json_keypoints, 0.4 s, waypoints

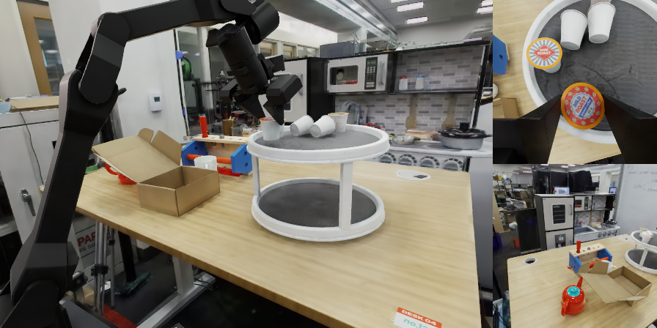R 447 -144 232, 47 -15 -87, -29 -96 0, 45. Camera -94 -424 318, 80 52 -29, 52 -85 -7
{"arm": {"points": [390.4, -126.6, 336.7, 456.7, -113.3, 232.4, 437.7, -175.0, 232.4]}}

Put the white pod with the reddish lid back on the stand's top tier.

{"arm": {"points": [392.5, -127.9, 330.3, 456.2, -117.8, 225.0, 438.4, -173.4, 225.1]}}
